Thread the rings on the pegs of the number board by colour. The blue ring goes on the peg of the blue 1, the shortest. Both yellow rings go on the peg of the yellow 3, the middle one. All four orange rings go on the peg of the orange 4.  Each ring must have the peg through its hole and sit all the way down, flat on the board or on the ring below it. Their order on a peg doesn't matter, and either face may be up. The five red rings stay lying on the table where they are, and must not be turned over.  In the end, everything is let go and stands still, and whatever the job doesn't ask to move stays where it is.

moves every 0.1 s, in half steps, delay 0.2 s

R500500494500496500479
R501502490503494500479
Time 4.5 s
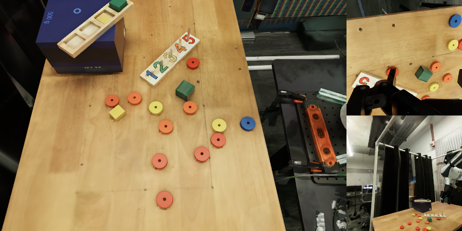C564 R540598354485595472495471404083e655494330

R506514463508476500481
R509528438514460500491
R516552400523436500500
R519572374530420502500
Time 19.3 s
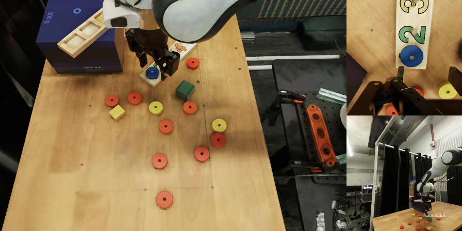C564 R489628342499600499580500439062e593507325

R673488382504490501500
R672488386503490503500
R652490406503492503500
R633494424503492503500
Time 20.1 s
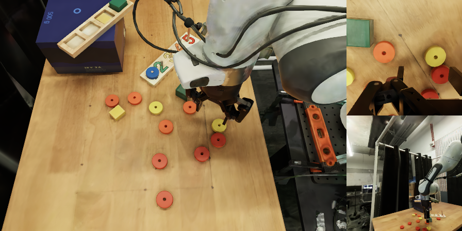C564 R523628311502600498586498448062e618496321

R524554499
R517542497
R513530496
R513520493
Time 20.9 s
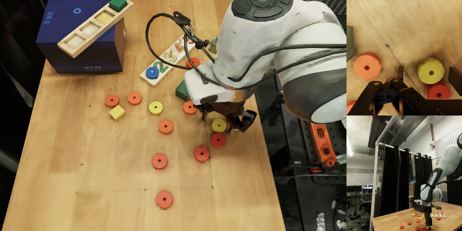C564 R527639311501600499586499448062e614497320

R513504496
R510502499
R507498501
R504496504
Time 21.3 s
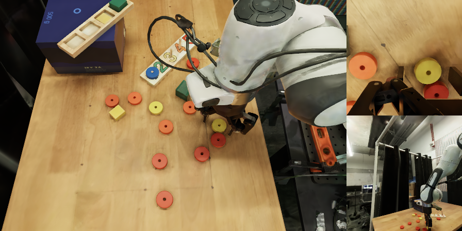C564 R528640310501600499585499448062e614497320

R503496506
R501494504
R500494503
R501494501
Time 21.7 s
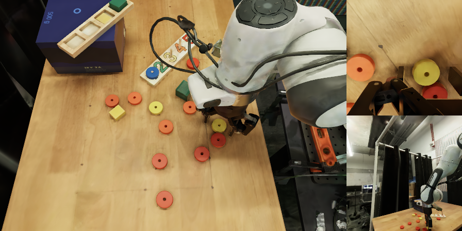C564 R528640310501600500585499447062e614497320

hold
hold
hold
hold
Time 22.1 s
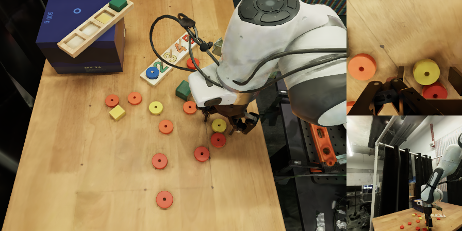C564 R528639310500600500585500448062e615496320

hold
hold
R500502500500498500460
R500502500500498500460
R500502500500500500460
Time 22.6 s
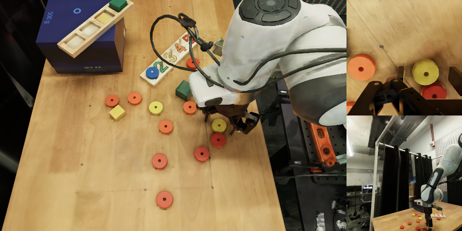C564 R528639310500600500585500448061e615496320

R500502500500500500460
R500500500500500500460
R500502500500500500465
R500502500500500500465
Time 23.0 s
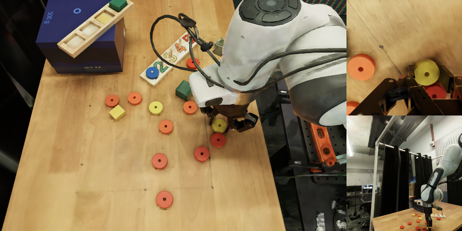C564 R528639310500600500585500448035e615496320

R500502500500500500465
R500502500
R500502500
R500502500
hold
R500490503
R501480507
R491458525
R484436544500502500490
R463422573500504500490
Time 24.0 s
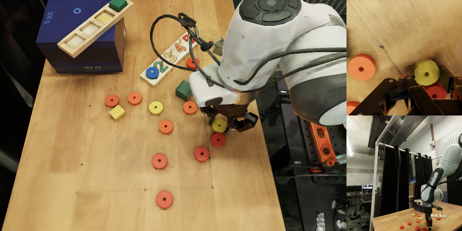C564 R528639311500600500585500448035e616496320

R444418597500506500490
R424436628499506499490
R412458647500508497490
R403480658500508497490
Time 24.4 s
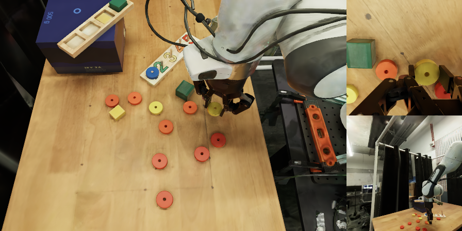C564 R524630320499600500583501445035e619495323

R399498659500508494490
R399508648497506494490
R400514635497506494490
R412514610496504496490
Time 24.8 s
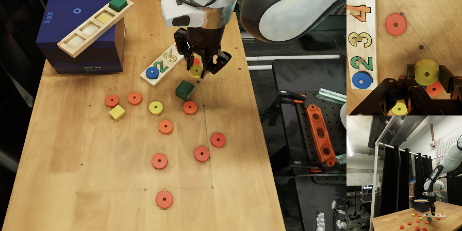C564 R513624344498600502580503440035e614497326

R423512590496504496490
R442510558496502496490
R455508537496500496490
R467512515494498497490
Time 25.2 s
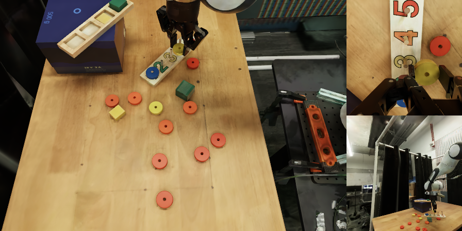C564 R503625362499600502577502436035e603502328

R476516504494498497490
R483518500493498499490
R486516500493498499490
R486512500494496500490
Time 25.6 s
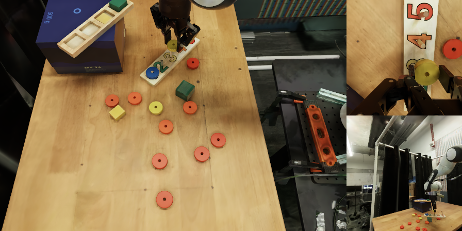C564 R500627365500600503577502436035e599504329

R484508501494496500490
R483504503494498500490
R483504503
R484504501
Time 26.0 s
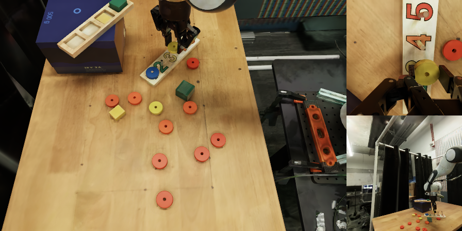C564 R500628365501600502577501436035e598504329

R484504501494498500490
R487504501
R490502499
R494502497
R499500496
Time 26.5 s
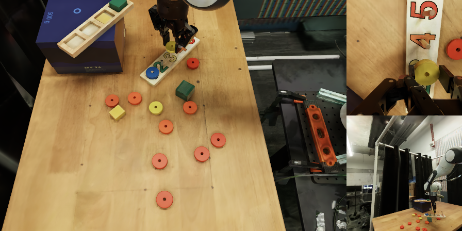C564 R498628366500600501577500436035e597505329

hold
R503498497
hold
hold
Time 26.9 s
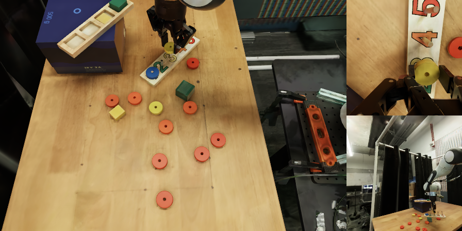C564 R498628365501600500577499437035e596506330

hold
hold
hold
hold
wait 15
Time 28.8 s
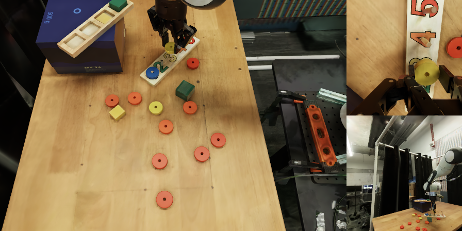C564 R498628365501600500577499437035e596506330

hold
hold
R499502501
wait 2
R499504501
R499504501
R499504501
R497504503
R497504503
R497504503
R497506503
R497506503
R497506503
R497506503
R497506503
R499506501
R497508500
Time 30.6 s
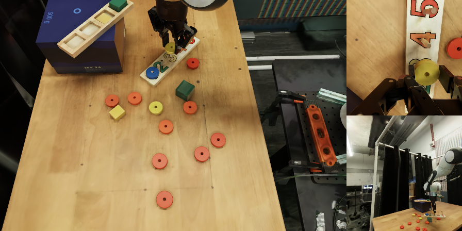C564 R498629365501600500577500437035e596506330

R497508500
R497512500
R497514500
R499514499
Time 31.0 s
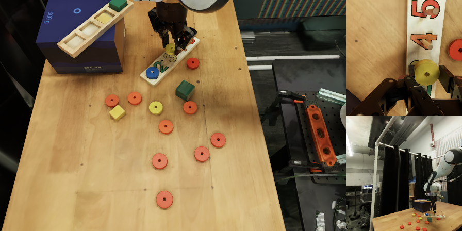C564 R498630365501600500577500437035e595506330

R497514497
R497516497
R499514496
R499516496
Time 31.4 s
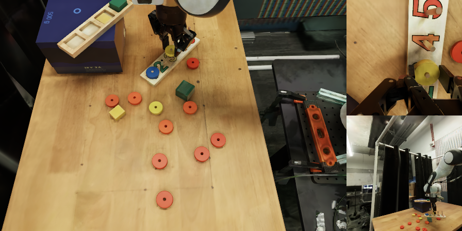C564 R498632366501600501577500437035e594507330

R499516496
R499514496
R499512496
R499510496
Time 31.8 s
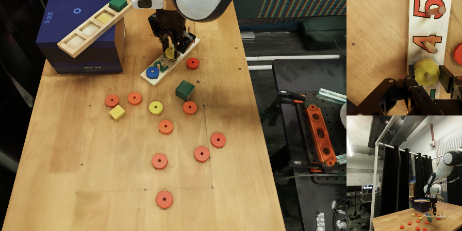C564 R498635366501600501577500437035e593508330

R499506496
R500504494
R500502494
R500502494
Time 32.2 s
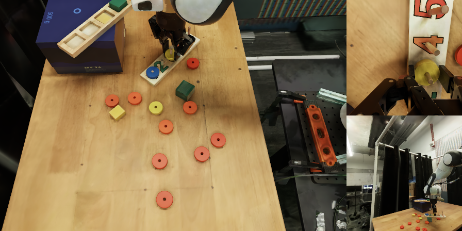C564 R498636366501600501577500436035e592508330

R500502494
R500502494
R500502494
R500502494
R501502496
hold
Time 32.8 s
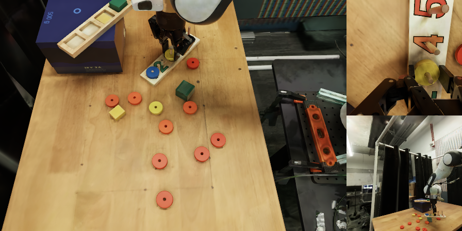C564 R498636366501600500577500436035e592508330

hold
hold
hold
hold
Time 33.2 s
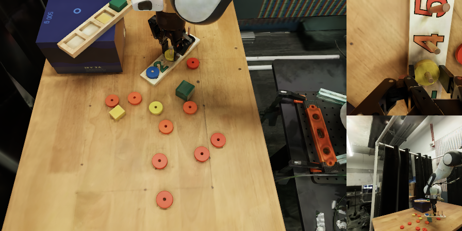C564 R498636366500600500577500437035e592508330

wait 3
R501500499500500500519
R501500499500500500519
R501500499500500500519
R499498501500500500512
R494492506
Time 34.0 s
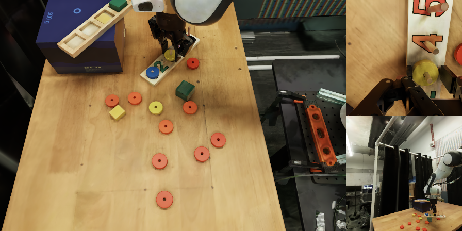C564 R498637365501600500577499437045e592508330

R493492507
R493492507
R494492506
R496492504
